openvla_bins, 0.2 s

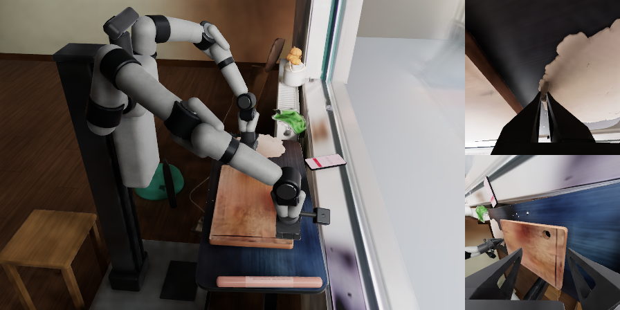R 169 193 1122, 18 35 92, -11 93 -34, 79. L 71 14 1566, 10 84 54, 30 -54 79, 9. Camera 914, 0 -83 -56

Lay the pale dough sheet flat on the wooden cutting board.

128 128 128 128 128 128 227 127 124 124 128 128 128 22
